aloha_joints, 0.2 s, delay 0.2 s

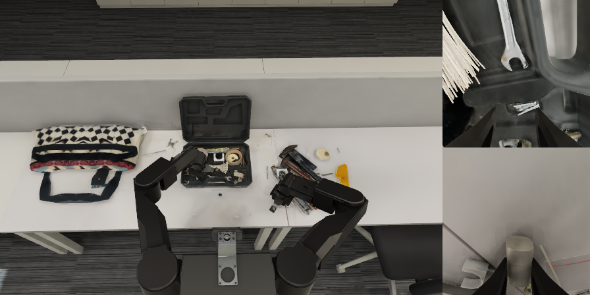R joints -72 48 100 -95 20 68 -4, 392 -283 15, 2 0 -100, 60 80 1, 22. L joints 73 -16 -92 52 39 -60 -50, 546 118 36, 11 4 -99, -96 26 -10, 38. Camera -128 25 1306, 55 -2 -84, -2 -100 1
[1.279, -0.287, -1.600, 0.907, 0.684, -1.056, -0.871, 0.38, -1.260, 0.836, 1.739, -1.657, 0.352, 1.188, -0.074, 0.22]

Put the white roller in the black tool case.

[1.370, -0.350, -1.585, 1.013, 0.903, -1.080, -1.053, 0.40, -1.247, 0.825, 1.750, -1.640, 0.354, 1.176, -0.071, 0.37]
